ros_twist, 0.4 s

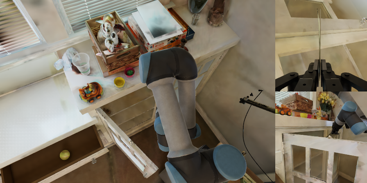R 393 -132 275, 47 -62 -63, -40 49 -78, 3. Camera 158 291 1256, 35 -31 -89, -65 -76 1

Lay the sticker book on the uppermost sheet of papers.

twist: {linear: {x: -0.080, y: -0.146, z: 0.214}, angular: {x: -0.15, y: -0.02, z: -0.49}}
gripper: {position: 0.000}
